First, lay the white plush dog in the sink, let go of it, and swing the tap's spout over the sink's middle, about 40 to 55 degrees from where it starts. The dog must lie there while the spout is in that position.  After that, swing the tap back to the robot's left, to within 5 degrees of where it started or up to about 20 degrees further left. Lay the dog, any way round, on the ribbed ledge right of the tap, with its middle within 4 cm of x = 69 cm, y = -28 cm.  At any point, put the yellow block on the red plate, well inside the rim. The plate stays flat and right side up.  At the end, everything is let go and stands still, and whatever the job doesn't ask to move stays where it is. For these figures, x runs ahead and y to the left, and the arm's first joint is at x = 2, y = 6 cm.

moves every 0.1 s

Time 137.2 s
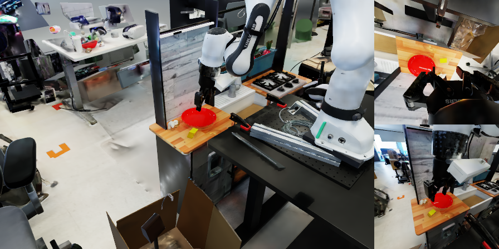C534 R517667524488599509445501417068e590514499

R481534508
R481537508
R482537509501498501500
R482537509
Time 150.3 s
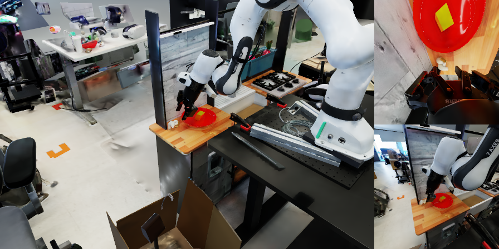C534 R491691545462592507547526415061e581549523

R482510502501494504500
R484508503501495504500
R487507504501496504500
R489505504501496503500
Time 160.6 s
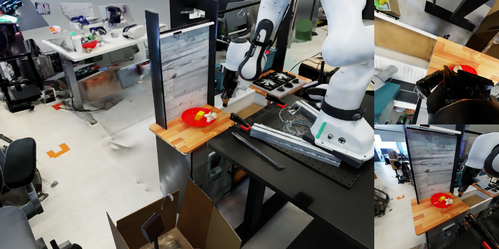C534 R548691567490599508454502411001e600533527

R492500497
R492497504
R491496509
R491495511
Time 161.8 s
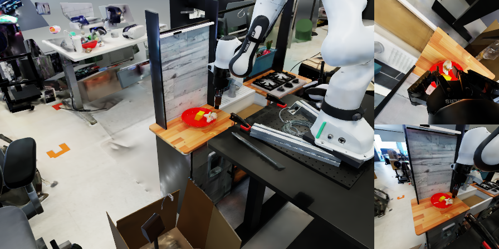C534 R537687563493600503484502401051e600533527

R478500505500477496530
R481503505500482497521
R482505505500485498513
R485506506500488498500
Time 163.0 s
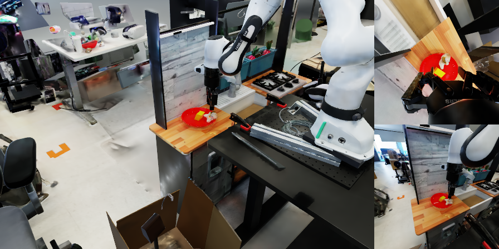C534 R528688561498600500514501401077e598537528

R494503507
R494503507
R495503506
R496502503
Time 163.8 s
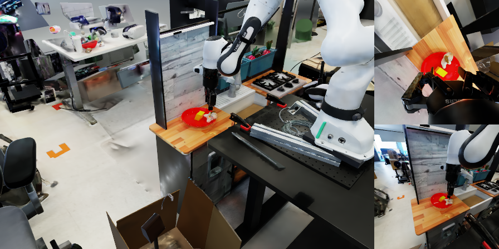C534 R527689563498600501515501401077e598539529

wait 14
R508506497500504499500
R515513495499508498500
R518521493499512498494
R516524492499513499494
R510524492499512500495
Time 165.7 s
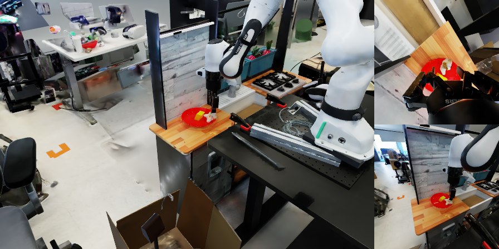C534 R532693562502600501507500400070e597540529

R505522493499510501500
R501519495500508502500
R498517497500506502500
R496516498500504502500
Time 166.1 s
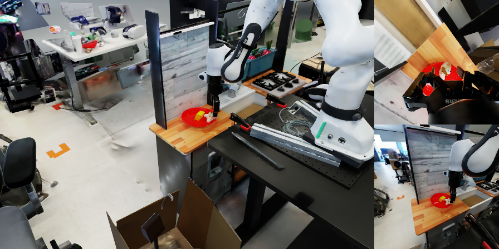C534 R535697561503600500502500400070e595542529

R495516499500503503500
R495517500500503503500
R495517501500503503500
R494515501500503503500
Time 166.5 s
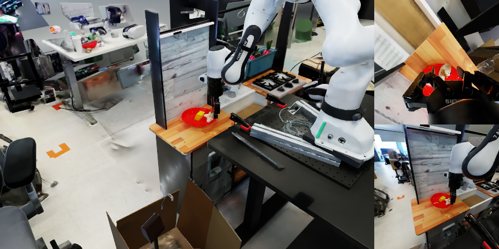C534 R535699560503600500502500400070e595543530

R493512501500503503500
R493509502501502502500
R493508502501502502500
R494507501501502502500
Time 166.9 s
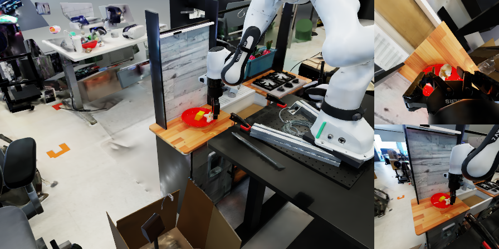C534 R535701560503600500501500400070e594544530

R494507501500503502500
R496507501500502502500
R497506501
R498504501
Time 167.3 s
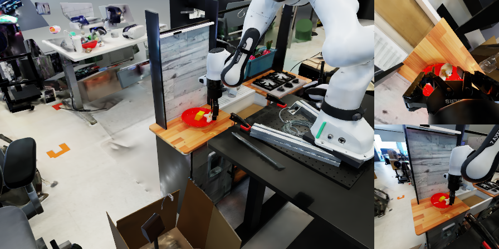C534 R533702560501600500499500400070e594546530

hold
hold
R500498500
R501498500
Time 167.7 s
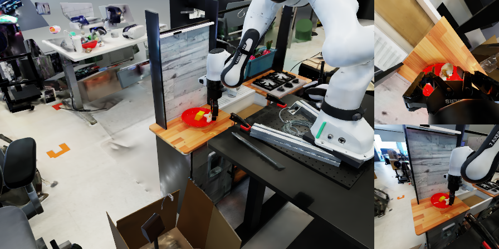C534 R533703561501600500499500400070e594547531

R501498499
R501498499
R501498499
R501498499
R501498499
R501498499
R501498499
R501498499
R501498499
R501498499
R501498499
R501498499
R501499499
R501499498
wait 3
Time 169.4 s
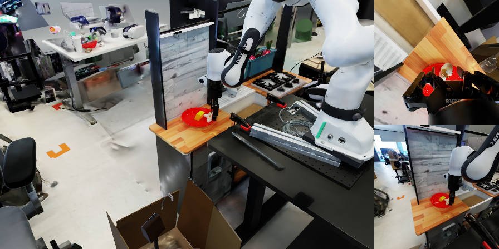C534 R533702560501600500500500400070e594546530

hold
hold
R500500500500500500460
R500500500500500500460
R500500500500500500460
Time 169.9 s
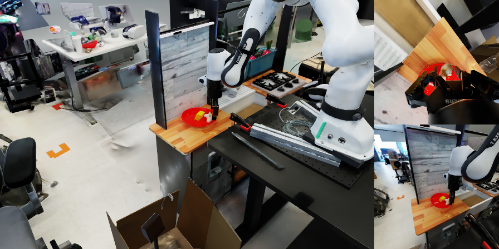C534 R533702560501600500499500400054e594546530

R500500500500500500460
R500500500500500500460
R500500500500500500461
R500500500500500500470
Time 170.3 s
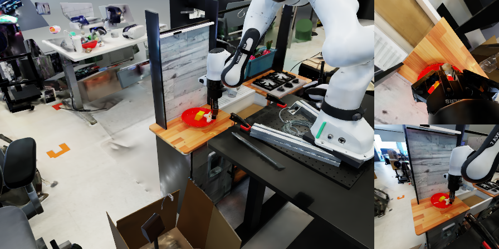C534 R533702560501600500499500400027e594545530

R500500500500500500474
R500500500500500500474
R500500500500500500474
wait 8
R503488500
R506475499
R515462503500503500490
R524453506500505500490
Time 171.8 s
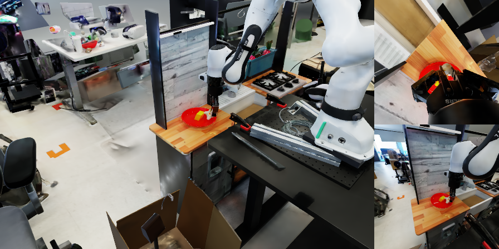C534 R534697561500600501499501400027e596541529

R536460513500509500490
R543470517499512500490
R541482516499512501490
R539493518498514502490
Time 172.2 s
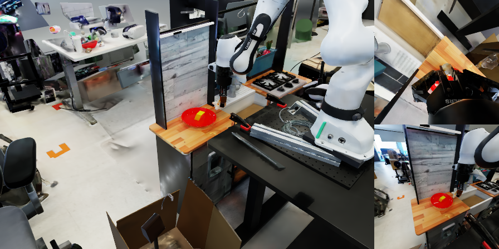C534 R546688567500600502489502401027e604533528

R536500520499516503490
R536503524499518503490
R537505527500519503490
R537505528500520503490
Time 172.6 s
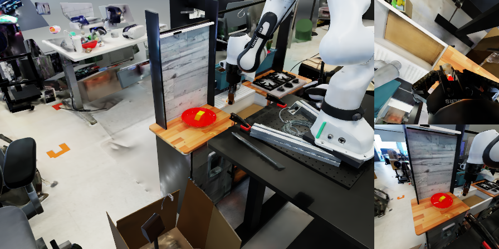C534 R557688574499600502472501404027e610532530

R533505527501518503490
R533505527501518504490
R533506528501519504490
R533506527500518504490
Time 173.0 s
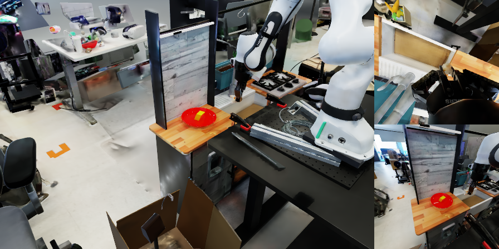C534 R568689582498600503455502411027e614532531

R534509528500518504490
R534512530501517504490
R534514532501517504490
R524514526501513503490
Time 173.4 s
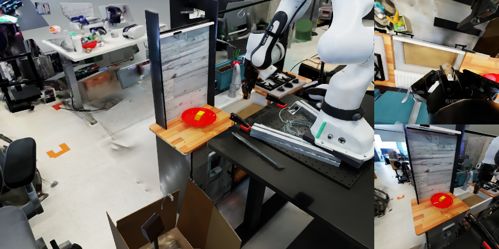C534 R580689589496600504441501420027e620533533

R521521528500511503490
R520527530500509503490
R522533534501509503490
R517530529501507502490
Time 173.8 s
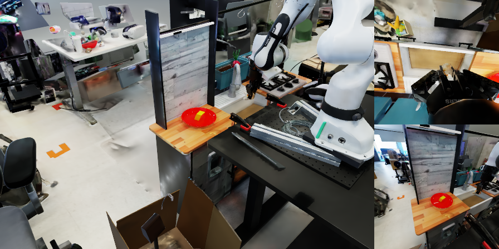C534 R588693595496600505433501426027e624537536

R514537527501504502490
R510543527
R509549528
R507543525
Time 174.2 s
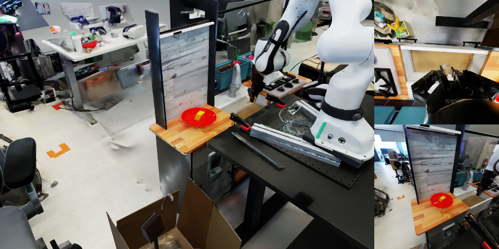C534 R592702600496600505431501428027e625545540

R504547524
R502548522
R500549521
R500547519
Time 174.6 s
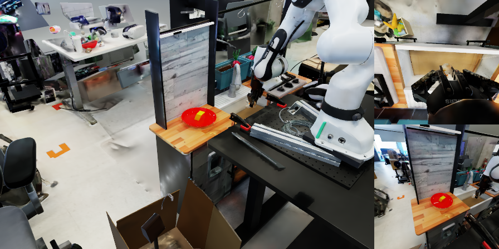C534 R592711603496600505430500428027e625554543

R500538517
R500533516
R500529515
R500526514
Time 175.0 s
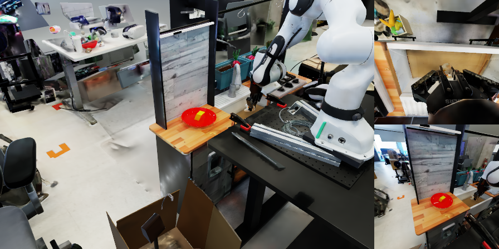C534 R592719606495600505430500428027e625562544

R500524512
R500523510
R500522509
R500522509
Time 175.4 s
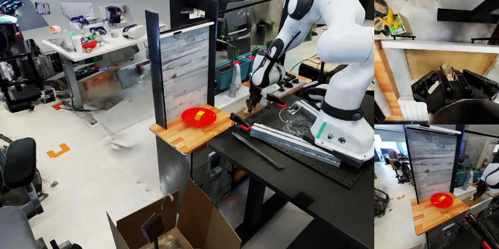C534 R592722607495600505430500429027e625566545

R500521508
R500518507
R500516506
R500513506
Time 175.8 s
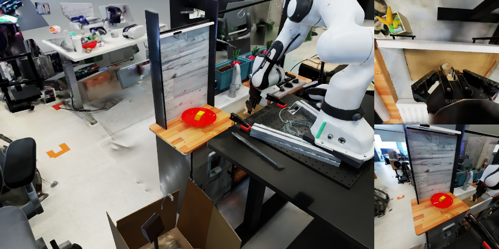C534 R592724608494600505430500429027e625568545

R500512506
R501512505500498500540
R501512505500498500540
R501511503500498500540
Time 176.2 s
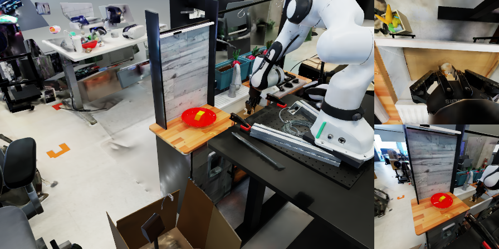C534 R592725609494600506430500428035e625570545

R501508502500499499534
R501505502500499499525
R500501501500500499516
R500499501500500500507
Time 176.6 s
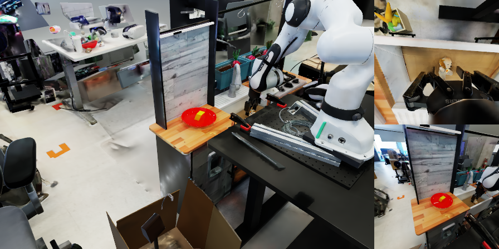C534 R592728609494600506431500427069e624573545

R501498500
R502498499
R502498498
R501498498
R501498498
R501498498
R501498498
R501498498
R500498498
R500498498
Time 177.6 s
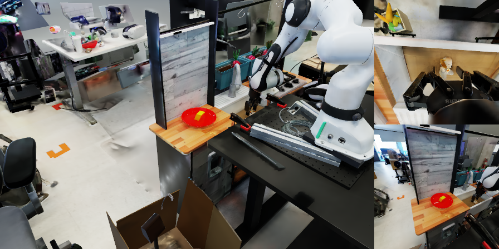C534 R593728610494600506431500427068e624572545

R499498498
R499498498
R499498498
R499498498
R499498499
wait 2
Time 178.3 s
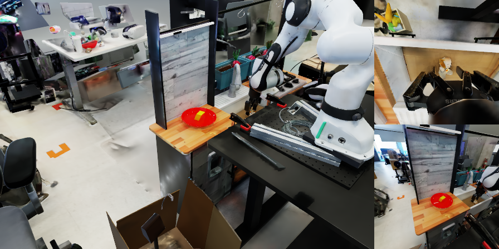C534 R592727609494600506431500427068e624572545

hold
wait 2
R499490495
R499479491
R496460483
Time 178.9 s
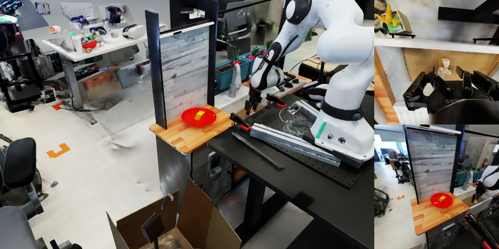C534 R592725608494600505432500427068e624568545

R494444477
R489432473503507501500
R486426470504514501500
R482427469506520502500
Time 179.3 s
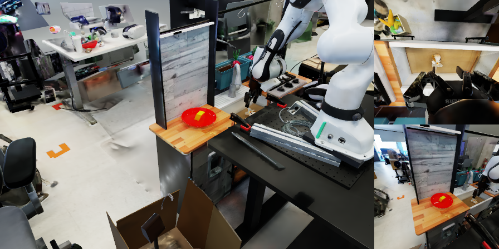C534 R588708602492599507428499431068e623552542

R481430470507524502500
R478436474508526502500
R476440479508527502500
R474443487508527502500
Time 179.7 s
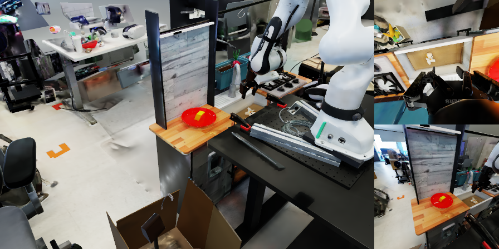C534 R582693595492599513416501446068e614536534

R473444494509527503500
R474444508509527503500
R475445519509526503500
R478449536509525504500
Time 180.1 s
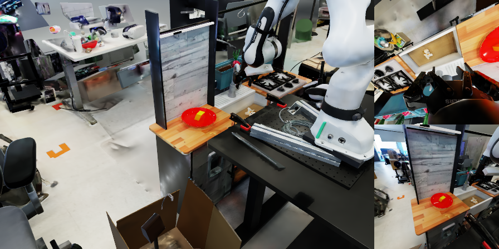C534 R573675596495597523404502471068e604525522

R482453548508524503500
R488466545506518502500
R492478537504512501500
R493489528503508501500
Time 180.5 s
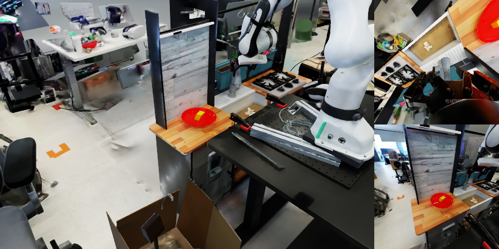C534 R570665604497596528401501486068e601521517

R494494522502506501500
R493496520502505500500
R493496520502504500500
R493496520502504500500
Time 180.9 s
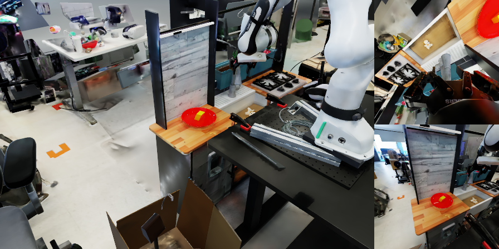C534 R570664607497596528401501488068e601521517

R493498518502503500500
R493499515502503501500
R493501514502503501500
R493501513502503501500
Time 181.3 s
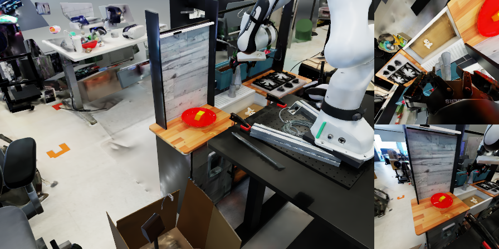C534 R570663608497596528401501489068e601521517

R493502513502503501460
R493502513502503500460
R494503511502502500463
R496503508501501500472
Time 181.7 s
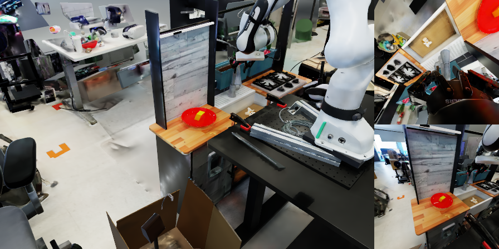C534 R569663610497595530400500491047e601522518

R497503504501501500482
R499501502500500500491
hold
hold
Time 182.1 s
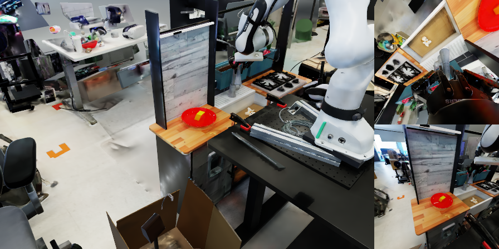C534 R568664612498595530400500491028e600523519

R501499499
R501499498
R501499498
R501499498
R501499498
R501499498
R501499498
R501499498
R501499498
R501499498
R501499499
R501499499
R501499499
R500499499
R500498499
R499498499
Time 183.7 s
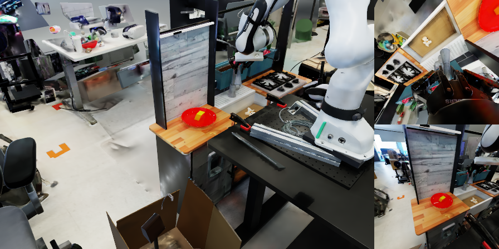C534 R569664612498595530400500491028e600523519

R499499499
hold
hold
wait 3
R502501500501495500500
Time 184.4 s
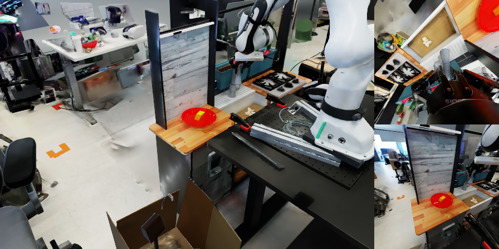C534 R568663612497595530400500491028e600523519

R503503501501491500500
R508502502501484500500
R512501505502478500500
R515500507502474500500
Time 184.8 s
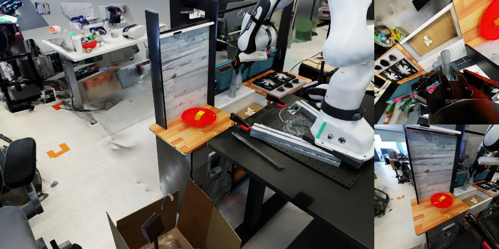C534 R570664611494596528402500478028e604523521

R518499508503473500500
R517499510503473500500
R515499510503472500500
R513500511503472500500
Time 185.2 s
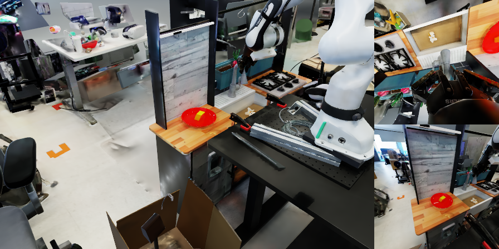C534 R576663613486596526414501449028e618523525

R511503511502474500500
R508506509502481499500
R505508510501484500500
R502509511501485500500
